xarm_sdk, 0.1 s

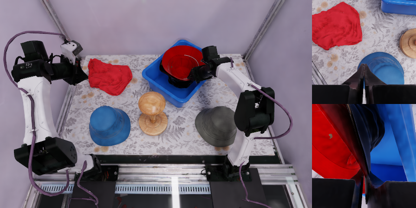R 465 -157 142, 49 18 -85, -82 -26 -52, 2. L 339 321 313, 66 -48 -58, -58 -81 1, 0. Camera -123 12 859, 51 2 -86, 0 -100 -2
right.set_servo_cartesian([465.2, -156.5, 142.5, -148.7, 1.2, -71.8])
right.set_gripper_position(19)
left.set_servo_cartesian([339.3, 321.2, 313.5, 178.7, -54.4, -34.4])
left.set_gripper_position(0)

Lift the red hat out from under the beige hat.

right.set_servo_cartesian([460.0, -155.1, 134.4, -150.0, 0.6, -71.8])
right.set_gripper_position(317)
